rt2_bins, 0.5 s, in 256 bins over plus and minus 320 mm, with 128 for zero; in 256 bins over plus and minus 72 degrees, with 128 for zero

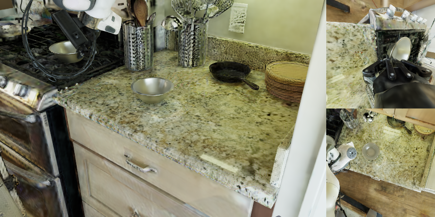R 507 344 116, -5 58 -81, -9 81 59, 8. Camera 57 -601 473, 58 65 -49, 75 -66 0

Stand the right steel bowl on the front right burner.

0 129 165 119 128 128 140 255
